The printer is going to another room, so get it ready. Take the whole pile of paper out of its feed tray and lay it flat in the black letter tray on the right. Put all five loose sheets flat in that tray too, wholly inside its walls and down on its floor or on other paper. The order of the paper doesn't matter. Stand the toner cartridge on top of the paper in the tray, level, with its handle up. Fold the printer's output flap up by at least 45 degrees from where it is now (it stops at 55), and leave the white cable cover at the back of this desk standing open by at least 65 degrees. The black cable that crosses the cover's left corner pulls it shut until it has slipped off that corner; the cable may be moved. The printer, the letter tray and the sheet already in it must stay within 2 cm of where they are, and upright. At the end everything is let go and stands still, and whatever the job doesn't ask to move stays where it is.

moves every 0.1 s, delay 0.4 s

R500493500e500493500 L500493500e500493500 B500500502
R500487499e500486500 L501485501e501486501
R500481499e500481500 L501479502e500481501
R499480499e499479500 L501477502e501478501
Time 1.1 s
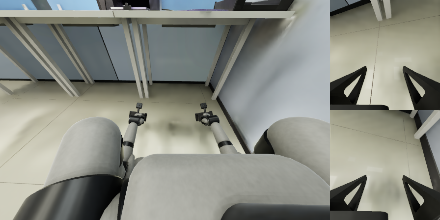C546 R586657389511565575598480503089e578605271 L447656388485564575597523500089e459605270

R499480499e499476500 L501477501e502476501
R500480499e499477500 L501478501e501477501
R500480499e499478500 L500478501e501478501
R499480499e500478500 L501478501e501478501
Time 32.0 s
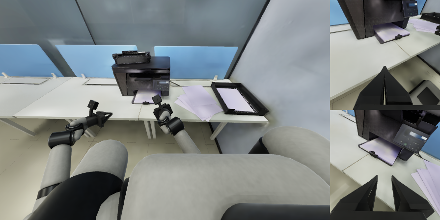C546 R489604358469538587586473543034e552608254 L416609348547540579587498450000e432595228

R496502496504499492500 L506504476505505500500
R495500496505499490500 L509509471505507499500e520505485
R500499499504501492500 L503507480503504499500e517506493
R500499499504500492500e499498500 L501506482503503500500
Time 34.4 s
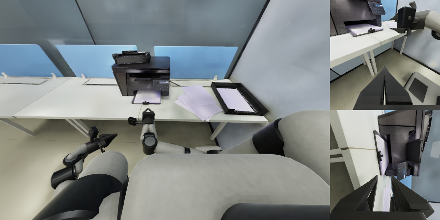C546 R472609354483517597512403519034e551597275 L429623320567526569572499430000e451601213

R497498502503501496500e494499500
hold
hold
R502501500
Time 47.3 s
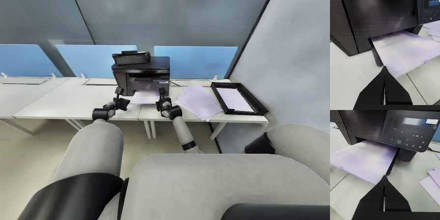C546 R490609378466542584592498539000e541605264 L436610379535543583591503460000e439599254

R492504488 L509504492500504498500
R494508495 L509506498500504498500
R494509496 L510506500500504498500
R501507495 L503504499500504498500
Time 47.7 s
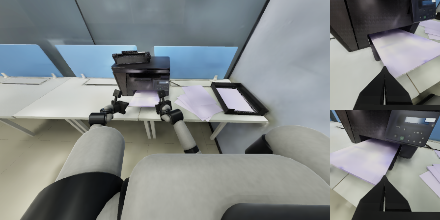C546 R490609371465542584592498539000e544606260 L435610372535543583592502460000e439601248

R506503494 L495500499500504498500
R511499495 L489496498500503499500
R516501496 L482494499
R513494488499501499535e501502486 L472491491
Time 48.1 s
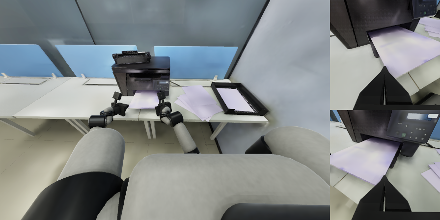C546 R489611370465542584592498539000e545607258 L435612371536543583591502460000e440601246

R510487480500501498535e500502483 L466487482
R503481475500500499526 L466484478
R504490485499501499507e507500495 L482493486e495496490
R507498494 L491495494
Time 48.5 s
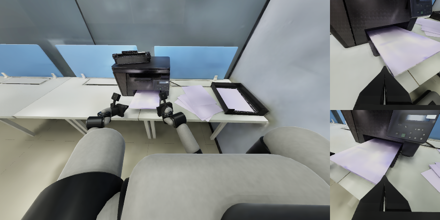C546 R492610368462541583591500542004e547608257 L433613370540543581590499456000e439601245

R504500496502501494500 L484490489
R502498496505500489500 L474487479
R501496496507499487500e505498500 L468486476
R501499497507499486500e503498499 L481495471502503500500
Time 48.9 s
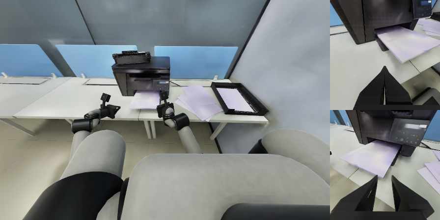C546 R492605361462541583591500542034e548608253 L423610364539543581590499457000e436600242

R497501495506499486500 L490501466503506499500
R498503496504499489500 L493505472501504499500
R503500499505500490500 L499509475502504499500
R503498499506501488500e502498501 L506510473504506498500
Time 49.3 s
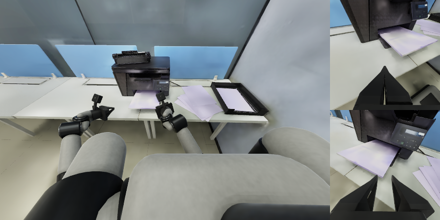C546 R491603360466539586589485543034e551608254 L416606356541542581590500456000e436599237

R500500497506500488500e500498500 L509515468503506497500
R500501498503500493500 L503510478501503499500
R501500499503500493500 L504508479502504500500
R500498499505500490500 L507508475504506499500
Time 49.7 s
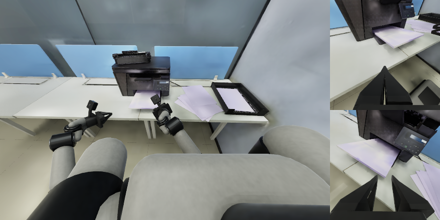C546 R489603358469538587584468543034e552607255 L417608346549538579585500447000e438600229

R500499498506500488500e502497502 L509512470504507498500
R503500499504501491500e499499497 L503512477502504499500
R501500498503500493500 L503510478502504499500
R500500497504499491500 L508510474503506499500e516502490
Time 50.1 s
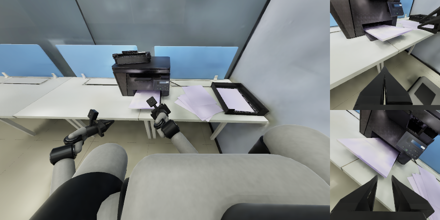C546 R487603357472536589579457543034e553607256 L422614336556533575580499440000e443601222

R499500498506499489500 L511514470503507498500e518502489
R503499501505501492500 L504513478501503499500
R501499499506501489500e501497502 L498506491
R499497498508500484500e502496506 L497500498
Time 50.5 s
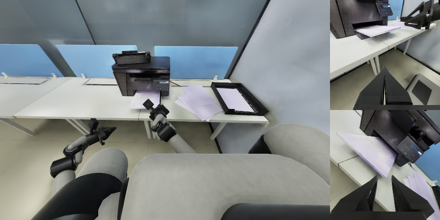C546 R485603356474533591573445541034e553606257 L427618327564528571574500433000e447601216

R494500496508498483500 L497498500
R495498499509499484500 L497498500
R495499501509499483500 L497498500
R493501502509499483500 L497498500
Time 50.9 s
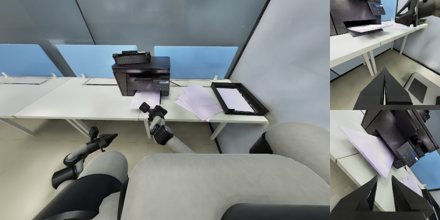C546 R483604355478530593562431537034e555605259 L429623320568526569572498430000e452602213

R491499503509499483500 L497498500
R489500503509499483500 L497498500
R489501504508499484500 L498499500
R491500505507500487500
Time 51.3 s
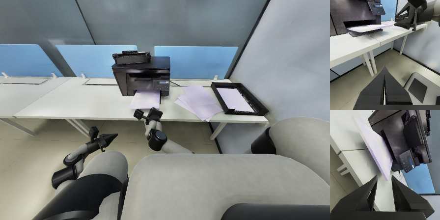C546 R479605353480525595542415531034e555603265 L429623320568526569572499430000e452602213

R493499504506500490500e491494508
R497497503503500495500
R497498502502500496500
R496498502504500494500
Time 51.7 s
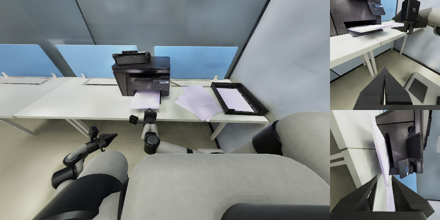C546 R473608354482519597520405523034e553599273 L429623320568526569572499430000e452602213

R496499502504500493500
R497498502504500494500
R497497503504501494500
R499497503503501496500
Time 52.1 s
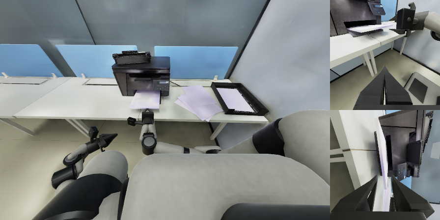C546 R470609354483517597510402519034e551597275 L429623320568526569572499430000e452602213

R500496502
R502495501
R502496501
R502496501
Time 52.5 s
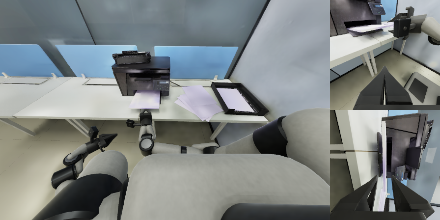C546 R468610354483515597501401515034e548595277 L429623320568526569572499430000e452602213

R502496501
R502496501
R502497501
R502498501
R501498501
R501498500
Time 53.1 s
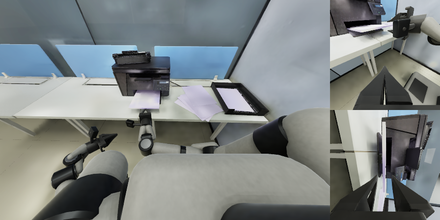C546 R468610355483514598500401514034e548595278 L429623320568526569572499430000e452602213

R501498500
R500498500
R500497500
hold
R502501515
R502502527
R504505530499499499500
R499504521
R498502517
R498502515
R498501509
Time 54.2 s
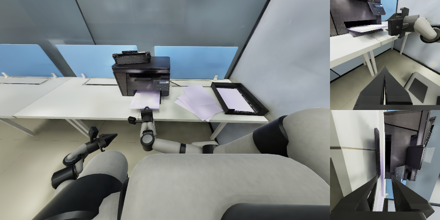C546 R470610362484513598500401513034e547595279 L429623320568526569572499430000e452602213

R499500508
R498502507
R499502509
R498501508
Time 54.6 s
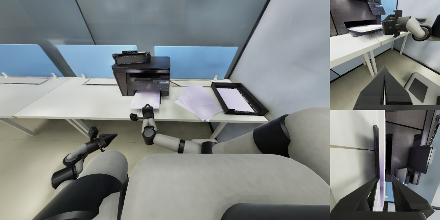C546 R470611368483513598500401513034e546593281 L429623320568526569572499430000e452602213

R499501508
R498501508
R499501506
R499500502499500501466
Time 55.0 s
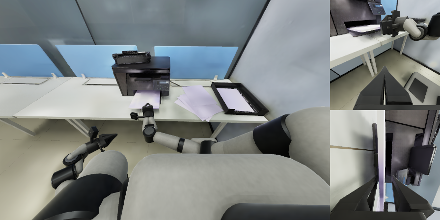C546 R470612371483513598500401513034e545593282 L429623320568526569572499430000e452602213

R499500501499500501466
R499500501499500500480
R499500501500500500494
R498500500500499500494
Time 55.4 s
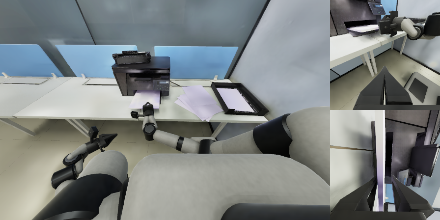C546 R469612373483513598500401513027e544592282 L429623320568526569572499430000e452602213

R499499500500499500494
hold
hold
hold
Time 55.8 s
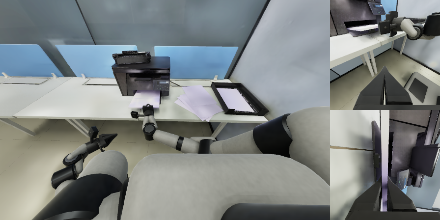C546 R469612373483514598500401514007e544592282 L429623320568526569572499430000e452602213

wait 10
R500491494
R500483488502500501494
R500486476503501500494
R502493468503501499494
R502500472
R505502472501501500494
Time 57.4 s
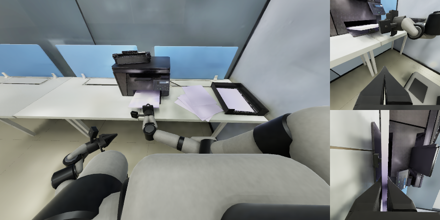C546 R469610372482513598500401514007e545592282 L429623320568526569572499430000e452602213

R504501467502501500494
R502500467
R510500470502501500494
R517498471503501500494
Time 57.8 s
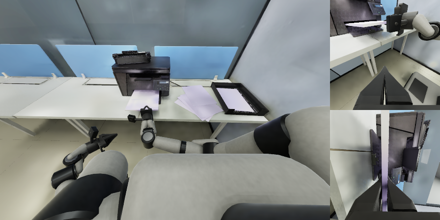C546 R469607362482509598500400509007e548594280 L429623320568526569572499430000e452602213

R512500480
R521500492
R533498499e529503489
R540498501e536501487
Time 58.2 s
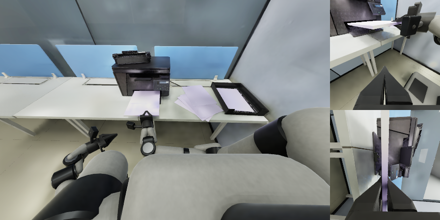C546 R471606349482507598500400507007e552596276 L429623320568526569572499430000e452602213

R527504500
R524506497
R530501499
R539500500
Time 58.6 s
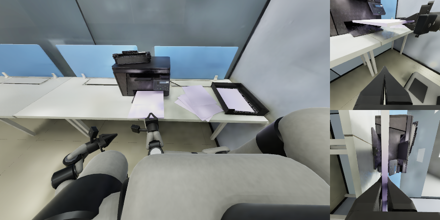C546 R480605345482504598501400504007e561597273 L429623320568526569572499430000e452602213

R527503500
R525501499
R531497500501500500494e526495484
R540498501e531494479
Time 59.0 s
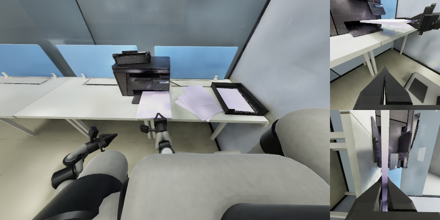C546 R491605345482505598501400505007e572596270 L429623320568526569572499430000e452602213

R527505498
R524505496
R530500498
R540499499
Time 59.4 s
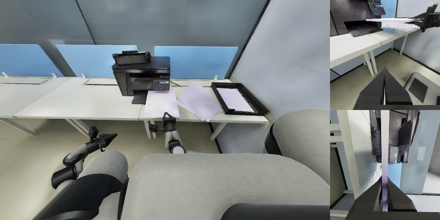C546 R503604346482504598501400504007e583594266 L429623320568526569572499430000e452602213

R526502499e516495482
R525503497500501500494e515496480
R530502497
R539502499
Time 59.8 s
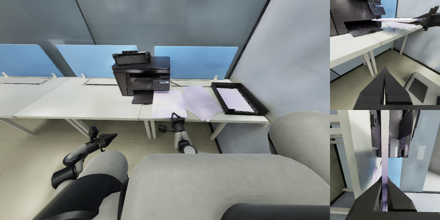C546 R515605345482504598500400504007e592590260 L429623320568526569572499430000e452602213

R525502499
R523500499
R530499502e516488483
R539497505e519484482
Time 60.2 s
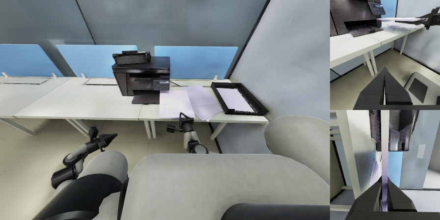C546 R526605345482503598501400504007e600587254 L429623320568526569572499430000e452602213

R522502499
R520504499
R529498505500501500494
R538494509501502498494e515482493
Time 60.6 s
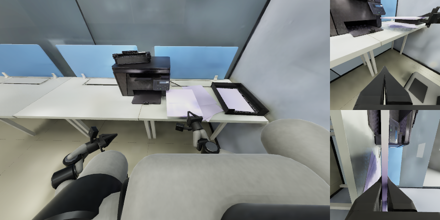C546 R538603347483502598500400502007e607581250 L429623320568526569572499430000e452602213

R521497504e507493490
R519502502
R526503505
R537493512501502498494
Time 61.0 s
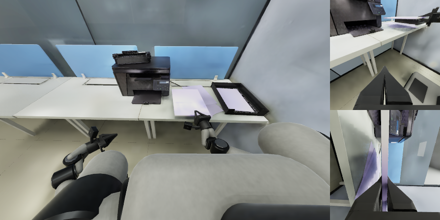C546 R549602349484503599500400503007e612575248 L429623320568526569572499430000e452602213

R522496507e504496492
R520503502e503499489
R525504504497500502494
R535500510
